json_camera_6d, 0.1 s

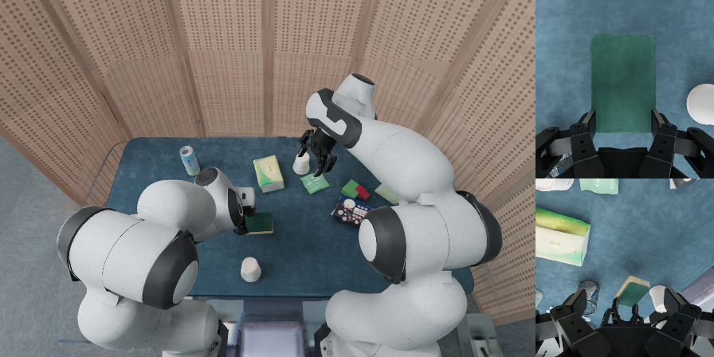R 134 -45 1055, -36 66 66, 50 73 -46, 85. L -78 156 1134, 27 49 83, 4 85 -52, 56. Camera 1145, -1 -53 -85
{"right": {"position": [0.134, -0.045, 1.055], "rotation": [0.789, -0.161, 0.593, 0.499, 0.732, -0.464], "gripper": 0.085}, "left": {"position": [-0.078, 0.156, 1.134], "rotation": [0.962, -0.176, -0.209, 0.043, 0.852, -0.522], "gripper": 0.056}}

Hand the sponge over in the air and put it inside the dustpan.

{"right": {"position": [0.134, -0.045, 1.055], "rotation": [0.789, -0.161, 0.593, 0.499, 0.732, -0.464], "gripper": 0.085}, "left": {"position": [-0.028, 0.106, 1.105], "rotation": [0.937, -0.331, -0.107, 0.230, 0.821, -0.522], "gripper": 0.016}}
